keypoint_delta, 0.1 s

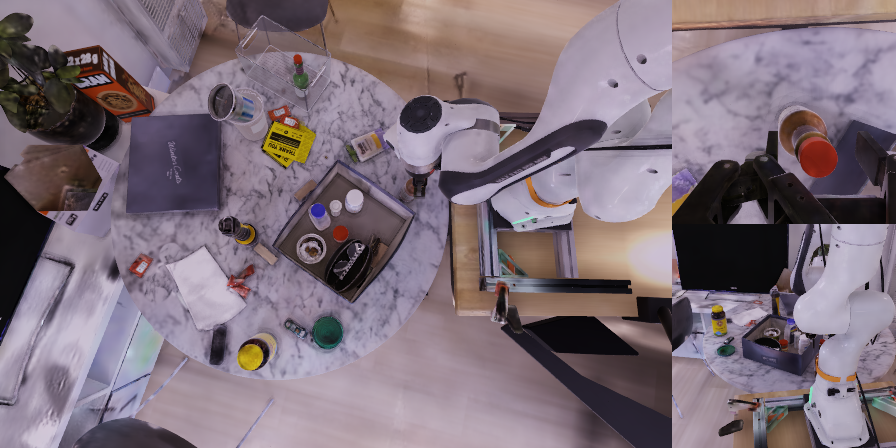R 228 838 269, 25 97 -2, -9 0 -100, 61. Camera 996, 0 98 18, 100 0 0

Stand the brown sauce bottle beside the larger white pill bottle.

R498511502502499504502499495
